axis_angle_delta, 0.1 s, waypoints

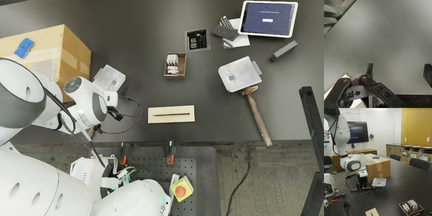R 370 211 125, -2 -1 -100, 68 73 -2, 77. Camera 147 -203 954, 28 20 -94, 3 -98 -20

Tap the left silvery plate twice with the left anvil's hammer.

position: 2.2 8.6 -1.8; rotation: -0.08 -0.12 0.99 10.1; gripper: 7.6
